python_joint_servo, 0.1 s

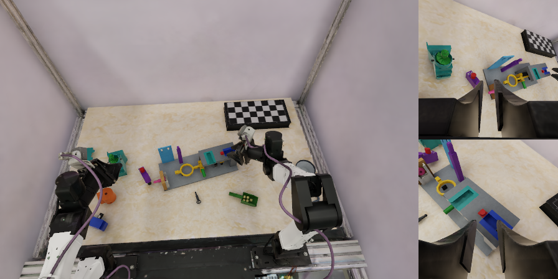R joints 2 91 41 25 -52 -22, 383 -165 137, 52 81 -27, 84 -54 2, 35. L joints 2 39 31 -7 15 -25, 291 258 234, 94 -23 -26, -8 -88 47, 20. Camera -131 -43 983, 56 -3 -83, -6 -100 0
right.servo_j([0.037, 1.586, 0.721, 0.428, -0.903, -0.391])
right.gripper.move(0.035)
left.servo_j([0.036, 0.686, 0.548, -0.114, 0.266, -0.440])
left.gripper.move(0.020)

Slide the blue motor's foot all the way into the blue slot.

right.servo_j([0.032, 1.560, 0.717, 0.405, -0.933, -0.400])
right.gripper.move(0.036)
left.gripper.move(0.019)
